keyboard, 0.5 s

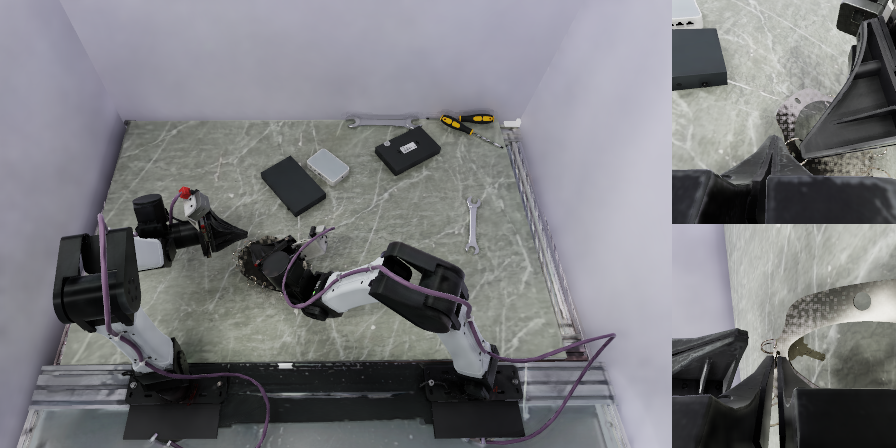R -158 885 460, -42 33 85, 42 90 -14, 3. L -192 861 485, 95 8 32, 33 -18 -93, 0. Camera 957, 2 86 51, 100 -3 0

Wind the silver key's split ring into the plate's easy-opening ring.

R> r3 x3 L> s1
